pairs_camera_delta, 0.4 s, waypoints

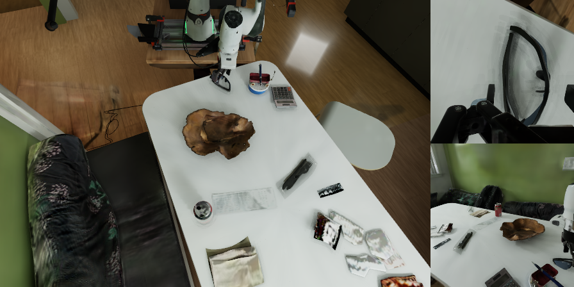R 36 -331 1107, -10 36 93, 69 -65 32, 80. Camera 878, 0 -45 -89

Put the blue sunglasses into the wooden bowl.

position x=-4 y=+13 z=+27 rotation rx=-0.1 ry=-0.6 rz=+0.1 grip=-1
